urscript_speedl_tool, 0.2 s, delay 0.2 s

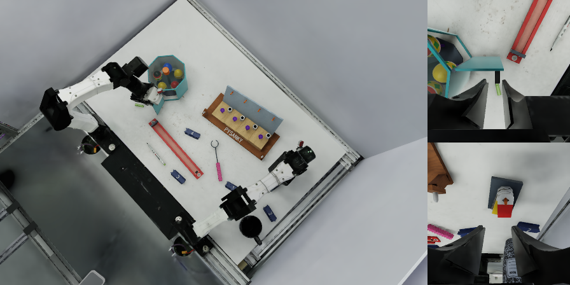R 262 1387 168, 2 100 4, 71 1 -71, 43. L -280 1352 487, 49 83 -26, -42 -3 -91, 25. Camera 1487, 0 98 22, 100 0 0

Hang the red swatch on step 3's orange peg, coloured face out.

speedl(in_tool([-0.001, 0.001, 0.019, 0.01, 0.01, 0.00]), a=5) # right
rq_move(136) # right
speedl(in_tool([-0.002, 0.000, -0.019, 0.00, 0.00, 0.00]), a=5) # left
rq_move(181) # left
